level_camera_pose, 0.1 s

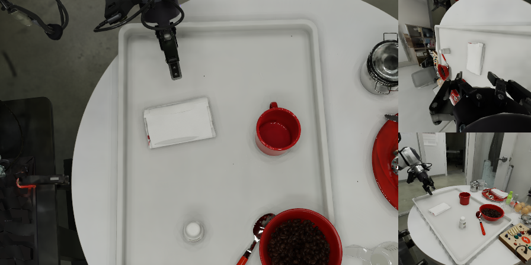R -47 1038 416, 19 70 -69, -14 72 68, 72. Camera 1149, 0 96 26, 100 0 0
R488759354519570431486572568072

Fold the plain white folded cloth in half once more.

R485756356516571431484571569084
